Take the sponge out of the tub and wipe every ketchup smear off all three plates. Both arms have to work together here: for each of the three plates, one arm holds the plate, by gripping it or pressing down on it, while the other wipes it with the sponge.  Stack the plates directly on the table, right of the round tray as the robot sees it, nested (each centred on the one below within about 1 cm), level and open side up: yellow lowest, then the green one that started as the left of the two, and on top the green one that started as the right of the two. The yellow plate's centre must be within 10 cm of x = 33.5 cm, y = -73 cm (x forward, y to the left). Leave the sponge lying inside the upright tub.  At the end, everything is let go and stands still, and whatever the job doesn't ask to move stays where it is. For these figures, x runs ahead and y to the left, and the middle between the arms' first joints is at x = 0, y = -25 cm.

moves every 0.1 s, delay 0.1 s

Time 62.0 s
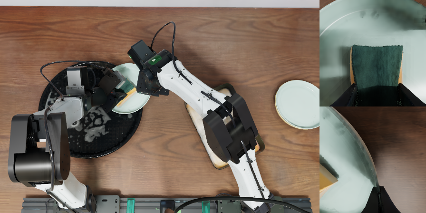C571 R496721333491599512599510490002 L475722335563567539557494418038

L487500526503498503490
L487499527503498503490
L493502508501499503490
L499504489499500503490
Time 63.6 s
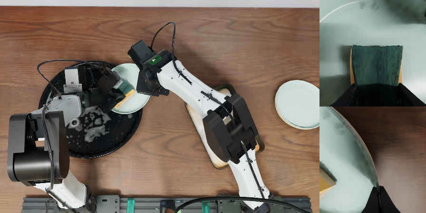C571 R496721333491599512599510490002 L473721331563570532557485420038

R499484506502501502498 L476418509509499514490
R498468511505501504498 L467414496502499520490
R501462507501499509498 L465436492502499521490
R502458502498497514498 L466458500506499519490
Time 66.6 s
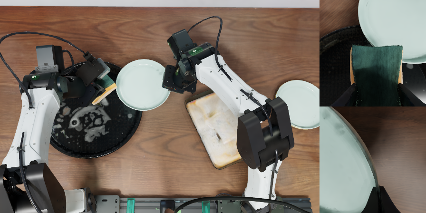C571 R517711329472596504595528484002 L461694328545583533561498421037

R574495485501507500499 L520512495497493500490
R575498483500506500499 L539514490497492500490
R574499483500506500499 L555516480495493500490
R573499483500505501499 L565512477496494500490
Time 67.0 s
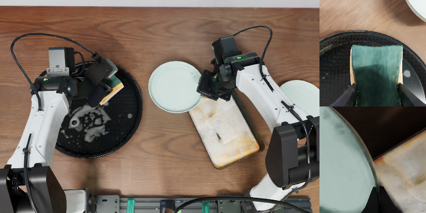C571 R545710324474596507592527471002 L472696327544583534563498422037

R572499483500505501499 L567512476497494501490
R572500482500505501499 L573512474497498501490
R571500482500505501499 L575512474497502502490
R573499489501507501499 L571512479498496502490
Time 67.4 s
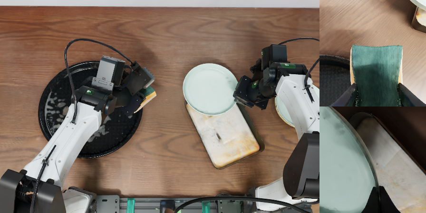C571 R572710319475596511587527459002 L498697320546583531558498419037

R575497496502510500499 L567514487498489502490
R573498493501507501499 L566511490499487502490
R572499491500504501499 L567509489500489502490
R572503489500503502499 L570508487501491501490
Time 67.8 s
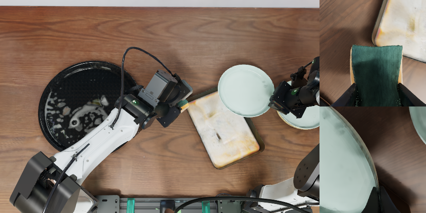C571 R598708315478596515580527447002 L523701312544585528559496419037

R572503490500504502499 L572508487502493501490
R574503492501506501499 L577507489504495498490
R575503494501506501499 L580507491506497495490
R579507498503507499499 L558530490504497498490
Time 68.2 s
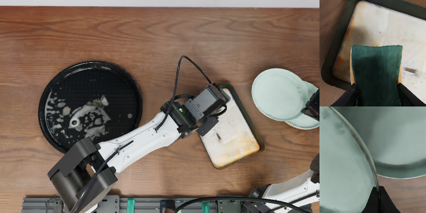C571 R624708310479596517573527438002 L550703307546584530558497419037

R584512503505508496499 L534554488502497502490
R551531499502505500499 L509568489499496506490
R518548494498501505499 L497571489498497508490
R495543494496499507499 L493550493499497507490
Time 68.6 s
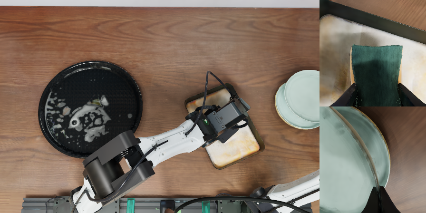C571 R645714309485596523568527432002 L560719306547583530559496419037

R487534495496498507499 L496528498501497503490
R491520497498499505499 L499512499503498501490
R494513500499499504499 L497509498502498502490
R495511500499499504499 L494511496501498503490
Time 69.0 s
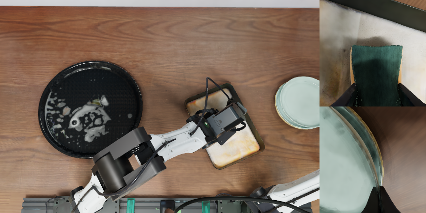C571 R643720307482596521568527432002 L561723306546583531560497420037

R495511500499499504499 L494511496501498503490
R495511501499499504499 L494511495501498503490
R495511501499499504499 L494511495501499503490
R495510500499499504499 L495511495501499503490
R496507500 L497508495
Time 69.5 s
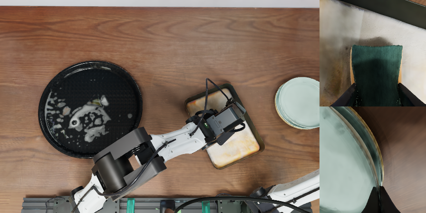C571 R643722307480596520568528432002 L559724306545583532561498421037

R498502501 L499505497
L499503499
L499502500
hold
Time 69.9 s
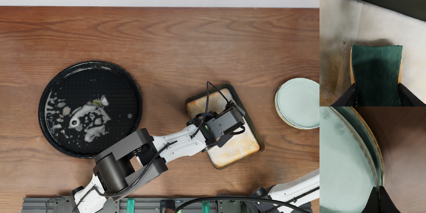C571 R642723307479596520568529433002 L559725305543584533561499421037

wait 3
R501499501
R501499501
R501499501
R501499501500500499523 L500500500500500500534
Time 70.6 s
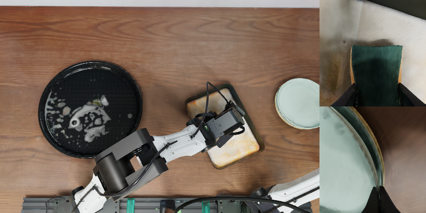C571 R642723307478596520568529432002 L559726305543584533561499421037

R501499501500500499523 L500500500500500500534
R501499501500500499515 L500500500500500500527
hold
hold
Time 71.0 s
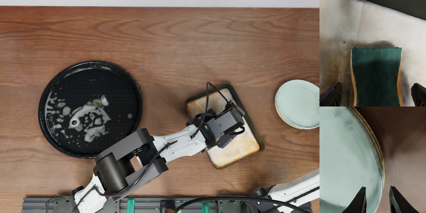C571 R642723307478596520568529433024 L559726305543584533561499421069

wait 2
R506488503501501497500 L498492497
R511477506503501495500 L496483494499501501500
R505470500501500497500 L501465496501501497500
R496468492498500501500 L510445500504501492500
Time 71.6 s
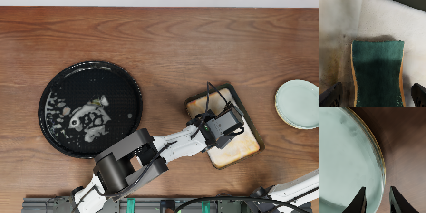C571 R644719309479596521568529433024 L557727304540586531561500421069

R499458490499500500500 L508430499504501491500
R508447494503500496500 L501426495503500493500
R514453497504500494500 L498441495502500495500
R513465496503501494500 L498458497502500495500
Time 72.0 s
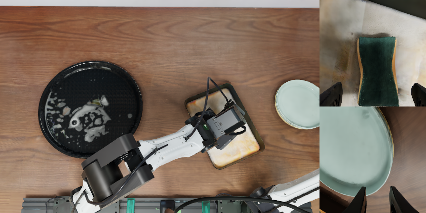C571 R642708307476595518568530433024 L555714302541586531561500421069

R509480495502501496500 L501472499502500496500
R505489494 L502478500502500497500
R504491495 L503479500502500497500
R504491495 L503478501502500496500
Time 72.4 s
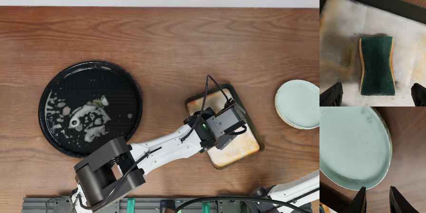C571 R643705307477595519568530433024 L554712301541586531561500421069

R504491495 L504478501502500496500
R504491495 L504478501502500496500
R504491495 L504479502502500496500
R502492497 L505482502502500496500
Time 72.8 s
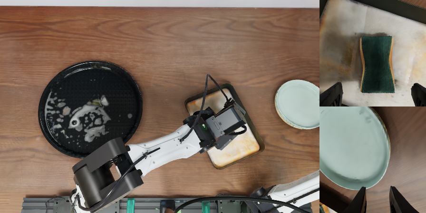C571 R644704306478596520568530433024 L554709301542585532561499421069

R501495498 L504489502
L502496501
hold
hold
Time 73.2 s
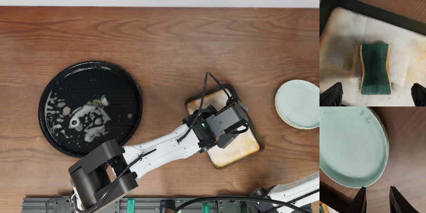C571 R644702306479596520568529433024 L555706302544584533561499421069

hold
hold
hold
hold
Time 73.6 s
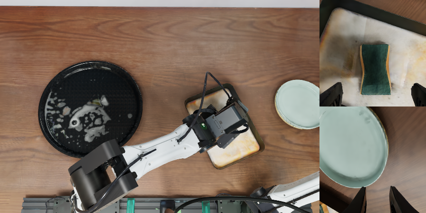C571 R644703306480596520568529433024 L555706302544584533561499421069

hold
hold
hold
hold
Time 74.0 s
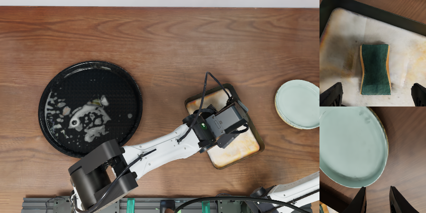C571 R644703306480596520568529433024 L555706302544584533561499421069

hold
hold
hold
hold
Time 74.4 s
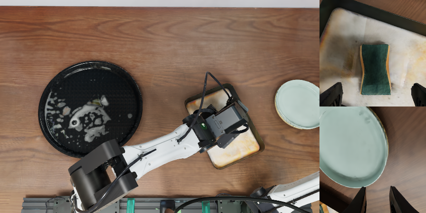C571 R644703306480596520568529433024 L555706302544584533561499421069

done
